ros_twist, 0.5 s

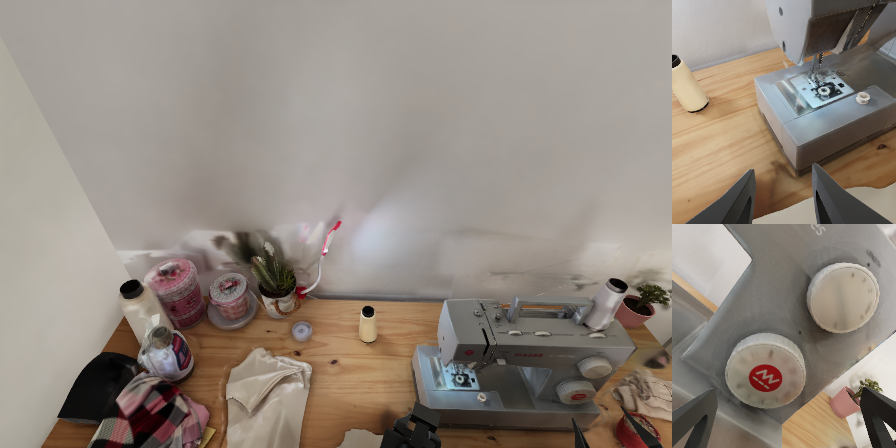R 441 -472 165, 100 -1 1, -1 -74 67, 88. L 424 -102 186, 81 -41 -42, -45 -89 -1, 35. Base. Camera 153 62 877, 79 0 -61, 1 -100 1

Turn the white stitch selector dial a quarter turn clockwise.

right_twist: {linear: {x: 0.027, y: 0.006, z: -0.014}, angular: {x: -0.06, y: -0.04, z: -0.05}}
right_gripper: {position: 0.090}
left_twist: {linear: {x: -0.001, y: -0.002, z: 0.002}, angular: {x: 0.00, y: 0.00, z: 0.00}}
left_gripper: {position: 0.036}
cmd_vel: {linear: {x: 0.000, y: 0.000}, angular: {z: 0.000}}
